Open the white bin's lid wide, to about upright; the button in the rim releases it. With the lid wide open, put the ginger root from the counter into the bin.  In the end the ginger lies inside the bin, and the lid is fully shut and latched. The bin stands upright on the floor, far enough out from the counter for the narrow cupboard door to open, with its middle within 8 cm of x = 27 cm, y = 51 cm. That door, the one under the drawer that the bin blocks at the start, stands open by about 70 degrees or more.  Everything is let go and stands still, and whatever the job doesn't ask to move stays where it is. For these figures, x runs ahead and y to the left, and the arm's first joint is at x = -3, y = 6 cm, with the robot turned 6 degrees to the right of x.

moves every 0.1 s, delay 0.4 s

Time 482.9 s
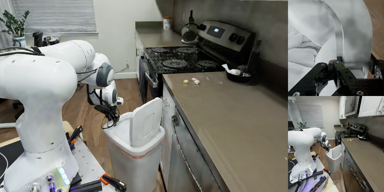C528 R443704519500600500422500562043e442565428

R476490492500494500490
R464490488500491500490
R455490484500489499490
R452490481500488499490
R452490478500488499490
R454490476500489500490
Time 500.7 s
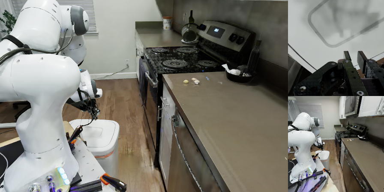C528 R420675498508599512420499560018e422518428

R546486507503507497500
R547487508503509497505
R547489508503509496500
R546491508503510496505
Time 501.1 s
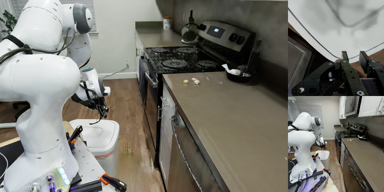C528 R435673501513598514424500565025e425518428

R546494509504511496500
R546496509504512496505
R546498510504512495500
R547499510505512495500
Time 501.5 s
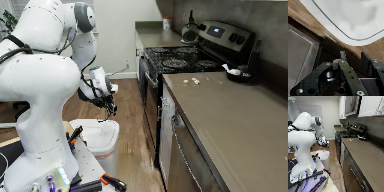C528 R450670504519597516429502570031e428518428

R547499511505512494500
R546499511505512494500
R546499511505513494500
R546500511505513494505
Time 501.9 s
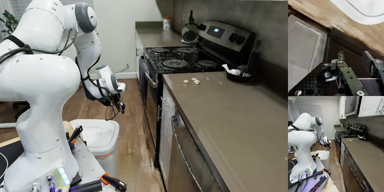C528 R464668508525595518436503577036e429520429

R547500511505513493505
R533501507503510495500
R531502506502509495500
R528502504502509496500
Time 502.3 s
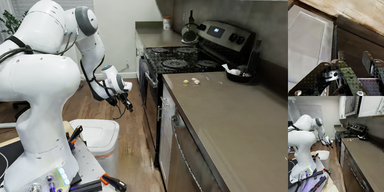C528 R478667511533592519446502584036e429524430

R530501503501509496500
R523501500500508497500
R521501499500507498500
R518501498499507498500
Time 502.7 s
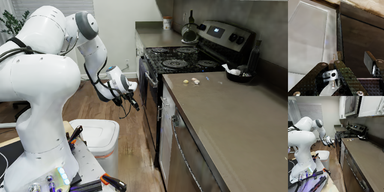C528 R489666515540589521453500588041e429529431

R518501497499507498500
R517501497499507498500
R516501496499506498500
R515502495499506499500
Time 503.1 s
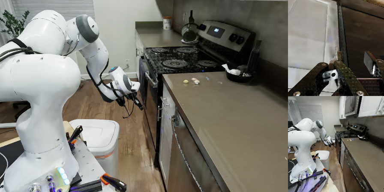C528 R495666517544587522457499590041e430532431

R514502495498506499500
R514501495498506499500
R512501494498506499500
R510501494498505500500
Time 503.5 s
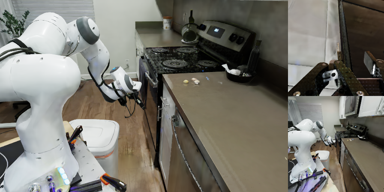C528 R499666518546586522460499592041e430535432

R508502492498504500500
R506502492498504500500
R506502491498504500500
R506501492498504500500
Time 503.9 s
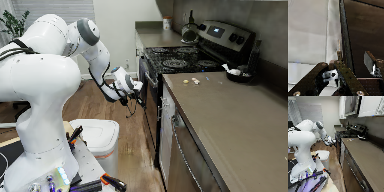C528 R501666519548585521462499592041e431536432

R505500493498503500500
R503500495
R501500497
hold
